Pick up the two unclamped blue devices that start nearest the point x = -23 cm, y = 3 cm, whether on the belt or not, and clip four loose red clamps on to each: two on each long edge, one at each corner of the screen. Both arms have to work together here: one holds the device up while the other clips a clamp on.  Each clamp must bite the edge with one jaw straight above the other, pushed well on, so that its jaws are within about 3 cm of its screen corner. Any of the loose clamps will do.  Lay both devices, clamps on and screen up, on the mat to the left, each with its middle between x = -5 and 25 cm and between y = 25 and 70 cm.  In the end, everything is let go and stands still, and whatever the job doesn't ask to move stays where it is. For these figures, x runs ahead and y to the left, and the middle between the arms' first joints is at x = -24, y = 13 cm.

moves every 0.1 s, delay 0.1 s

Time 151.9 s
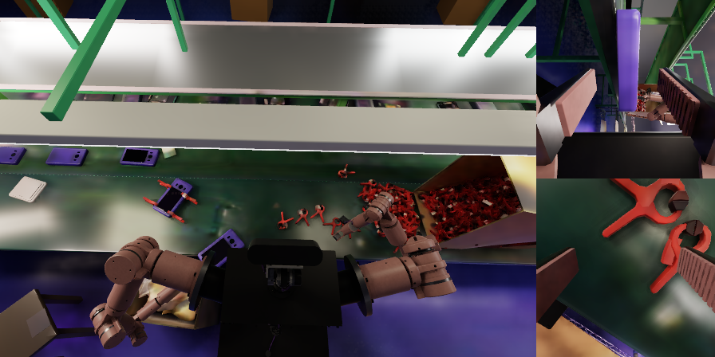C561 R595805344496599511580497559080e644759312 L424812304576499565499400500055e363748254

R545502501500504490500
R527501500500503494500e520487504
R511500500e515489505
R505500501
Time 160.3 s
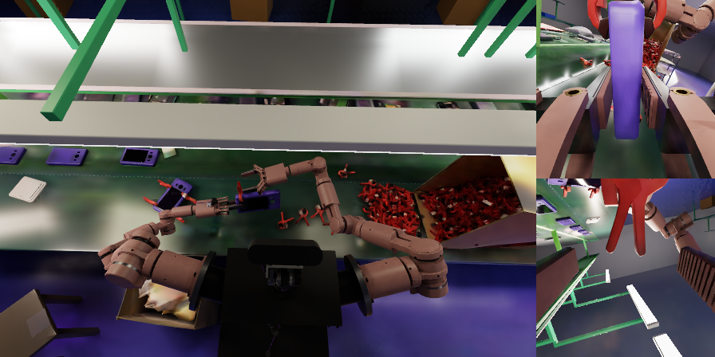C561 R473741377404521482514481403080e571738330 L471773367599500514514469406022e353749306

R535499485506497495500
R539512472510495491500e520524492
R542523462513492488500e523526490
R544533460518489485500
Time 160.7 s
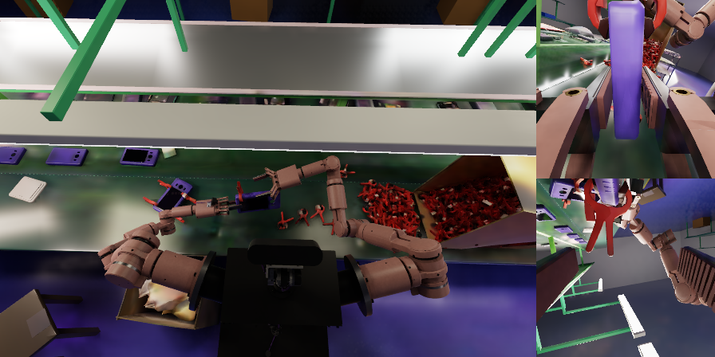C561 R489745365409535478520492402080e577744328 L471773367599500514514469406022e353749306

R543538463520488482500
R542544470523485479500
R542548475525483478500
R543551483527481476500
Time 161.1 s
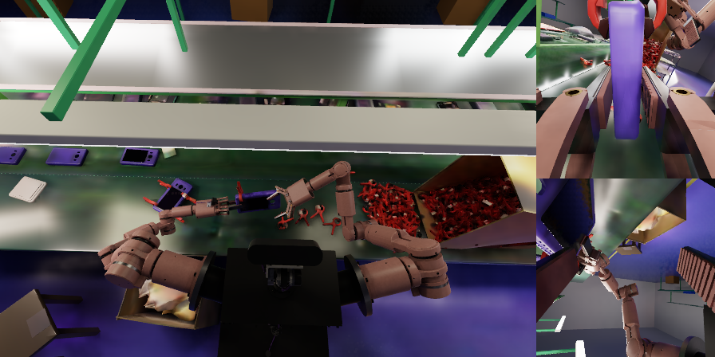C561 R507763351430568477542514410080e586749328 L471773367599500514514469406022e353749306

R543553489528479474500
R542553498529478473500
R542552504529476473500
R542548509528475473500
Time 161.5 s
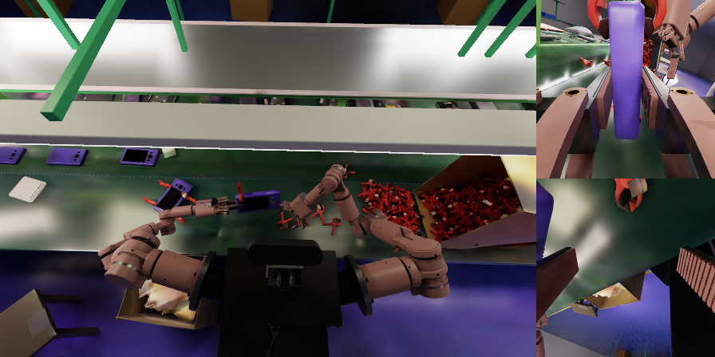C561 R525787348469595495576522439080e594749332 L471773367599500514514469406022e353749306

R541545513528474473500
R535537514524477477500e506500500
R530530513519480480500e505502498
R519519507512487487500
